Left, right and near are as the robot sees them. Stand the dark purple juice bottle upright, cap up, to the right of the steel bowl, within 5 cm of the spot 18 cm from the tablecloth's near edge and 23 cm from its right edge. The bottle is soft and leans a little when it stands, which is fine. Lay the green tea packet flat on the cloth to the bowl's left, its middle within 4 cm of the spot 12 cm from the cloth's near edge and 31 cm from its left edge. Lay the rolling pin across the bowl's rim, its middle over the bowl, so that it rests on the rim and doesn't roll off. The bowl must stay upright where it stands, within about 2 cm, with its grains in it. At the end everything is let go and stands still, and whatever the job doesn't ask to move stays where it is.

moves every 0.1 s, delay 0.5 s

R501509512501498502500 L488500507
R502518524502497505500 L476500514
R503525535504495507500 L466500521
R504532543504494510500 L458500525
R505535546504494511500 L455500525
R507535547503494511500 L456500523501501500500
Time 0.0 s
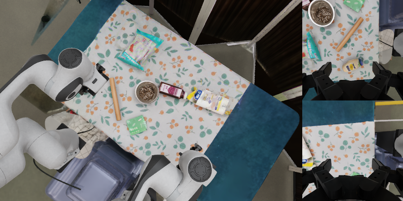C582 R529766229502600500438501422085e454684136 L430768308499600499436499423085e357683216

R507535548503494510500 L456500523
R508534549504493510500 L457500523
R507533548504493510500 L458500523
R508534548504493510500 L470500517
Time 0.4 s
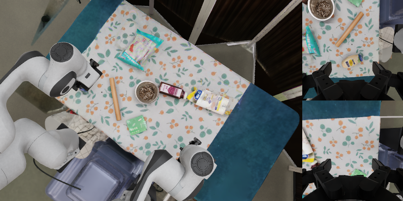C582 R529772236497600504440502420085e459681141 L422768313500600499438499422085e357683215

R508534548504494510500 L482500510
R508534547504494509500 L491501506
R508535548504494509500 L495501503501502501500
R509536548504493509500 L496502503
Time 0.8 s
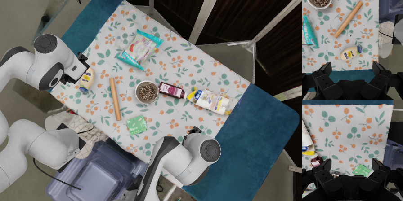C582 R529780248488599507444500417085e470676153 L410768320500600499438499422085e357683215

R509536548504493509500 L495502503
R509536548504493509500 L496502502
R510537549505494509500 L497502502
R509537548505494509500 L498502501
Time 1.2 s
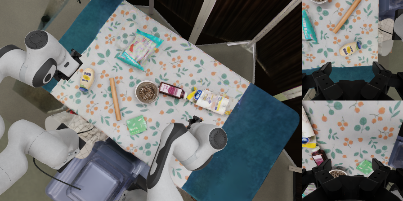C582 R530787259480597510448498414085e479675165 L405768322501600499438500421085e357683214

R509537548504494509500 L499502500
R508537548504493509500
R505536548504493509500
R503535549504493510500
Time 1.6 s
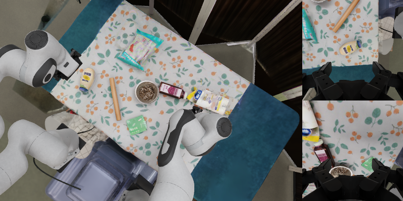C582 R531797272470595513454497411085e488678181 L405768323500600500437500422085e357683214

R503535548504493511500
R504533545504493511500
R505526535504495509500
R505523530503495508500
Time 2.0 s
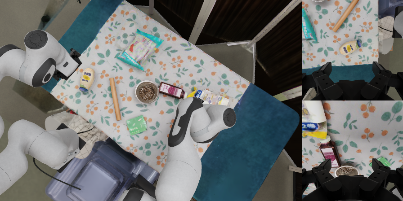C582 R533806284463592515459499409085e495683195 L404768323500600500437500423085e357683214

R503519526503496508500
R501516525503496507500
R500514523503496507500
R500513520503497506500
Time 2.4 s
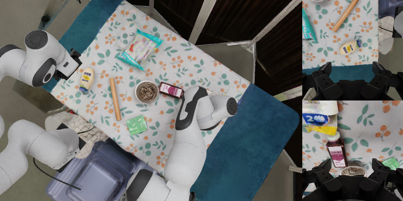C582 R534814295456588516464499407085e501691206 L404768323500600500437500423085e357683215

R500511517503497506500
R500510515502497506500
R499510513502497506500
R499510513502498505500
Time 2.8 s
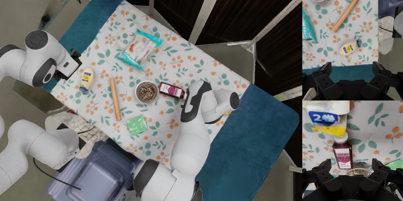C582 R535819302452586516466499406085e506697212 L404768323500600500437500423085e357683215

R499509512502498505500
R498508510502498505500
R498505508502498505500
R498504506502499504500
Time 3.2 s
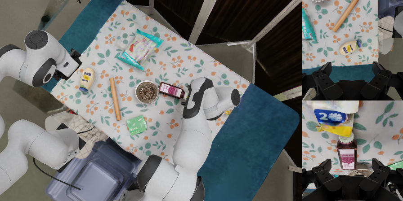C582 R535821305450585516468499405085e508700215 L404768323500600500437500423085e357683215

R498503504502499504500
R498503504502499504500
R497503503502499503500
R498503503501499503500
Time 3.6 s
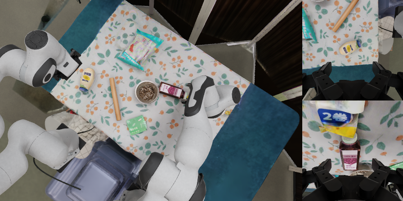C582 R536823307448584516469499405085e509703217 L404768323500600500437500423085e357683215

R499503502
R499502502
hold
hold
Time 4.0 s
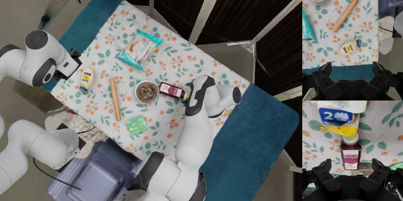C582 R535823308447583517469500405085e510704217 L404768323500600500437500423085e357683215

hold
hold
hold
hold
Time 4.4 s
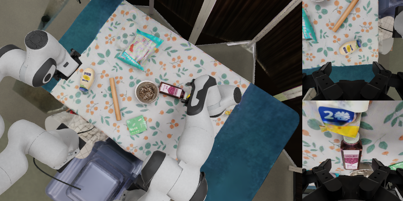C582 R535824309445582517470500405085e511705218 L404768323500600500437500423085e357683215

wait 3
R492511501
R485522504500502500500
R482527505
R481533506
R484533506500502497500
R487529505500501497500
R492521504501501496500
R494517503501501497500
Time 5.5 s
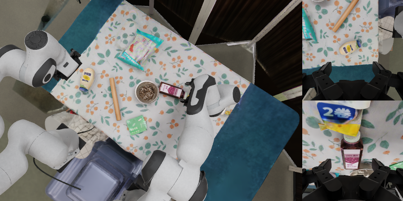C582 R533826310443581517470499405085e511706219 L404768323500600500437500423085e357683214

R496515503501501497500
R496514503501501497500
R496515503501501496500
R495515503501501496500
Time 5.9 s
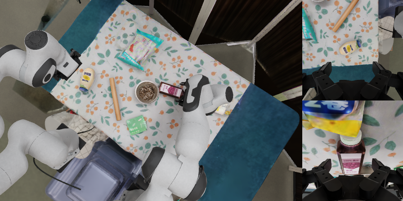C582 R527833311443580516470498405085e511709222 L404768323500600500437500423085e357683214

R495515503501501496500
R495515503501501497500
R497512502501501497500
R499510501501501497500
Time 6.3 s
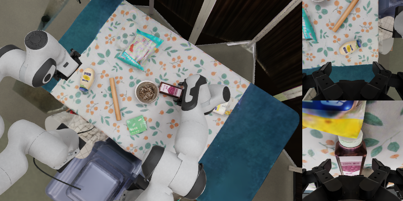C582 R526836311443580516470497405085e511711223 L404768323500600500437500423085e357683214

R501508501502501497500
R501506501502501496500
R501506501502501496500
R500505500
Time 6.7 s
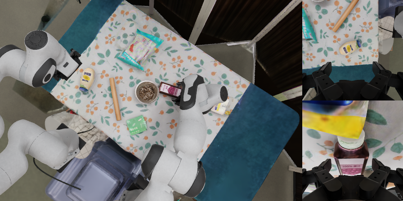C582 R524839312443580516469497405085e511712224 L404768323500600500437500423085e357683214

R499503499
hold
hold
R500498499
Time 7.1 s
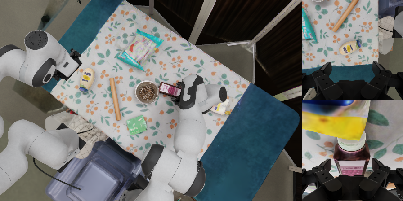C582 R524840313444581517469499405085e511712224 L404768323500600500437500423085e357683214

R500497499
R500497499
R500497499
R500497499
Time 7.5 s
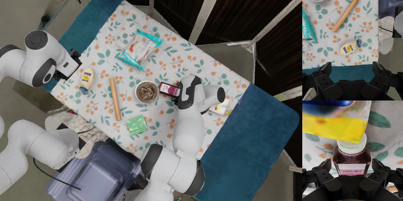C582 R524842313446582518469500405085e511712224 L404768323500600500437500423085e357683214

R500498499
R500498499
hold
hold
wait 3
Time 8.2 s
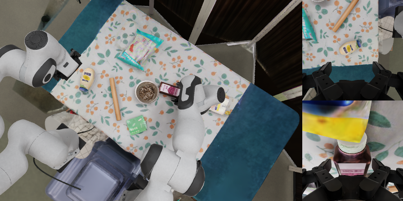C582 R524841313446582518469500405085e510712224 L404768323500600500437500423085e357683214

R500500500499500501460
R500500500499500501460
R500500500499500501460
R500500500499500501460
R500500500499500501460
R500500500499500501460
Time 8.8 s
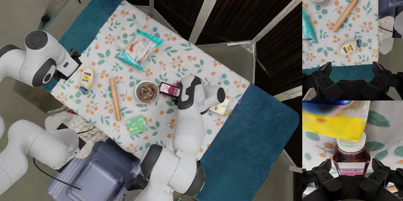C582 R524841313446582518469500405084e510712224 L404768323500600500437500423085e357683214

R500500500499500501460
R500500500499500501460
hold
hold
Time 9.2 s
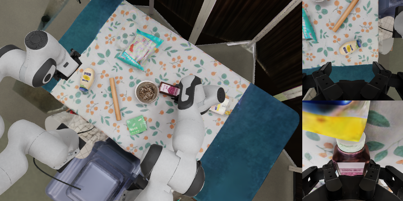C582 R524841313446582518469500405059e510712224 L404768323500600500437500423085e357683214

hold
hold
R503500507
R506499512
R507486514
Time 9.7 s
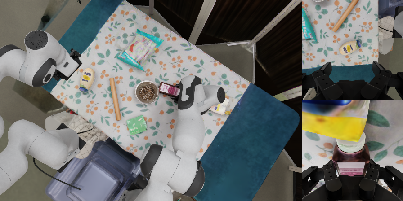C582 R524841312445582518469500405058e510712224 L404768323500600500437500423085e357683214

R507473514
R505452510
R503435505
R500429496499500495490
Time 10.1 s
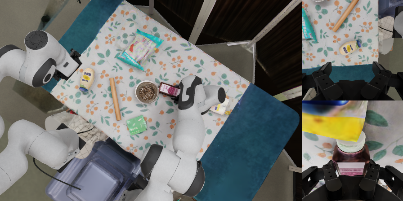C582 R524841312445581518468499405058e511712224 L404768323500600500437500423085e357683214

R498430489498500492490
R495445478495501487490
R490460469492501483490
R487476461490502479490
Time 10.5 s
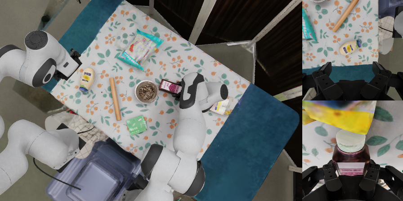C582 R525837315444581518468499405058e511712224 L404768323500600500437500423085e357683214

R486485459489503476490
R487490459490503474490
R488490459491503473490
R489489460492503473490
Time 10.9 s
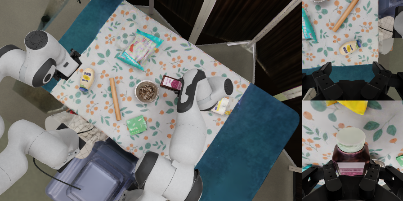C582 R526817315449584516467498406058e506702218 L404768323500600500437500423085e357683214

R490488461492503473490
R490487462493503473490
R490487463493503474490
R490487464494502474490
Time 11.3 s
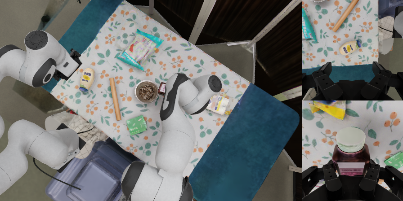C582 R523814305467594504465492407058e496693212 L404768323500600500437500423085e357683214

R489487465494502475490
R489488465494502475490
R488487464493501476490
R487487464492501476490
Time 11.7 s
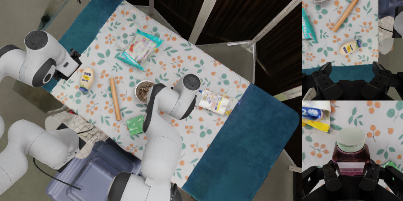C582 R521813294493599491460488409058e489687206 L404768323500600500437500423085e357683214

R487487464492501477490
R487487465492501477490
R488487465491501477490
R488487465491500477490
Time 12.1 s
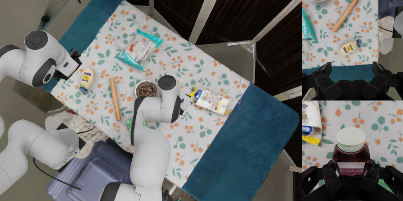C582 R520812286515597481454490412058e484684202 L404768323500600500437500423085e357683214

R487488466491500477490
R487489467491499477490
R487491468490499477490
R489497471491499478490
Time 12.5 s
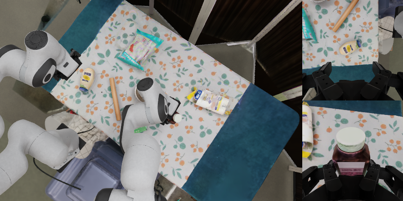C582 R517810275536588470449492414058e480683199 L404768323500600500437500423085e357683214

R490503474491499479490
R493513480492498483490
R494521485493498486490
R496529491496497491490
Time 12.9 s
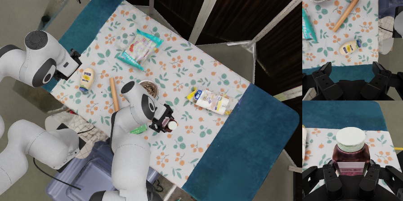C582 R514806263556571457444495418058e476683200 L404768323500600500437500423085e357683214

R498532496497497494490
R498530501498497496490
R498528505500496498490
R497525509501496500490
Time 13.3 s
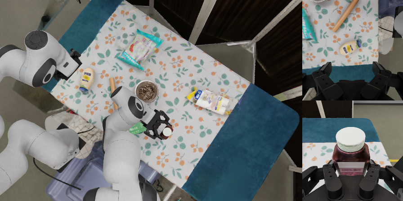C582 R512807255567555450441499419058e472685204 L404768323500600500437500423085e357683214

R497522510501496501490
R496519509501496501490
R497517509501496501490
R497517508502496502490
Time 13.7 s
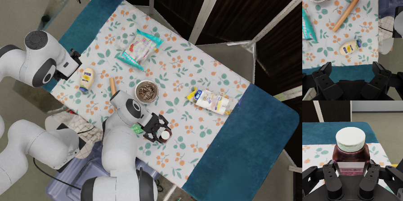C582 R512814251570548447440499420058e470689210 L404768323500600500437500422085e357683214

R497517508502496502490
R497517508502496502490
R497514507501496501490
R498511507501496501490
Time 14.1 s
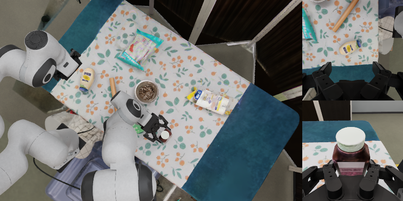C582 R512819251571547447440500420058e469692214 L404768323500600500437500422085e357683214

R498509507501496502490
R497507507501496502490
R497506507502496502490
R497506507502496502490
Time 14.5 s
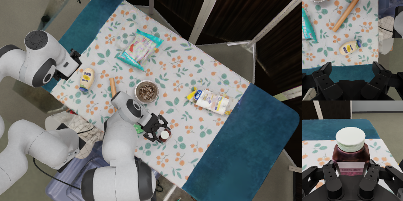C582 R512822251571547447440500420058e469693216 L404768323500600500437500422085e357683214

R497506506501496502490
R498504503
R498504501
R499503499
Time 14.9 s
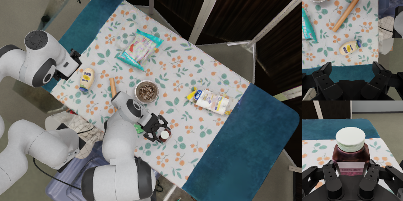C582 R512823251571547447440500420058e469694217 L404768323500600500437500422085e357683214

R500503499
R500502498
R500502498
R500502498
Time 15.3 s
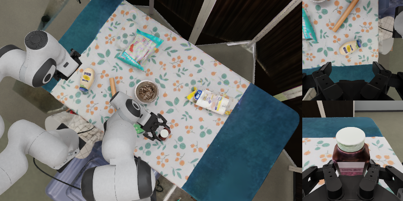C582 R511823253572548450443500418058e469694217 L404768323500600500437500422085e357683214

R500502498
R500502498
R500502498
R500502498
R500502498
R500502498500501501527
R500502498500501501527
R500502498500501501527
R500499498499501500521
R500497500499501499513
R499496502
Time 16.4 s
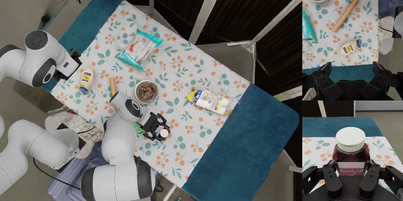C582 R511824253572548450443500418058e469694217 L404768323500600500437500422085e357683214

R499496502
R499496502
R499496502
R499496502
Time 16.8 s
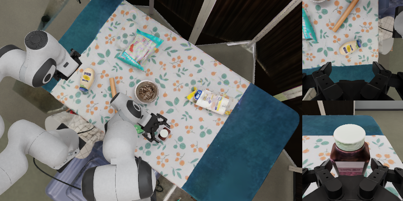C582 R511825252571549450443500418083e469694217 L404768323500600500437500422085e357683214

R499496501
R499497500
R499498499
hold
R498501499
R498501499
